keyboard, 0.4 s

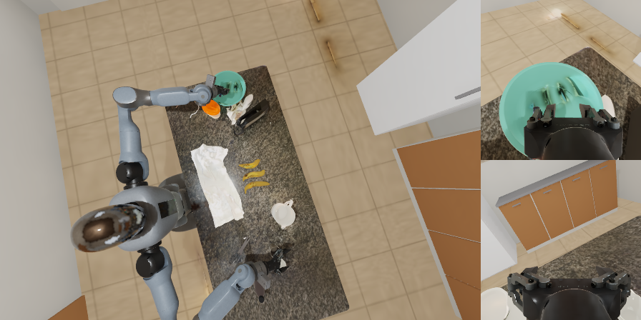R 270 1091 -407, 86 50 9, -8 30 -95, 103. L -97 1157 618, 36 78 51, 90 -14 -42, 44. Camera 1329, 0 99 13, 100 0 0

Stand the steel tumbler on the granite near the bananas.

R> a22 f66 s1 k3 e13 j13
